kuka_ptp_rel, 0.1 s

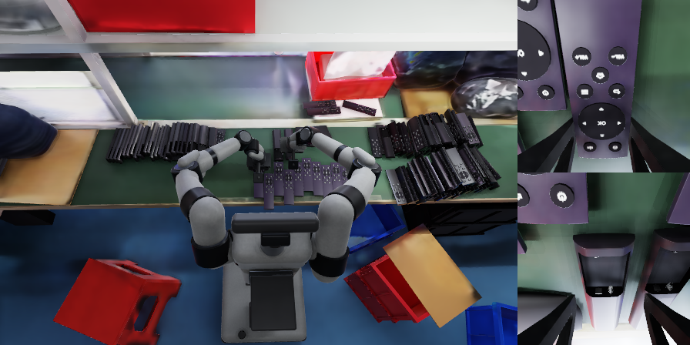R joints -53 31 -66 -75 -74 -35 -40, 525 -133 39, 35 0 -94, 1 100 1, 55. L joints -50 19 -67 -73 -53 -43 -62, 432 13 17, 1 0 -100, 6 100 0, 42. Camera -184 47 1194, 45 -3 -89, -4 -100 1

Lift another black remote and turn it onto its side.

R: PTP_REL {A1 -0.86, A2 1.03, A3 -0.30, A4 -1.57, A5 1.07, A6 -0.06, A7 -0.53}
R: GRIP(64.1)
L: PTP_REL {A1 -0.21, A2 -0.15, A3 -0.09, A4 0.09, A5 -0.01, A6 -0.30, A7 -0.30}
L: GRIP(32.0)
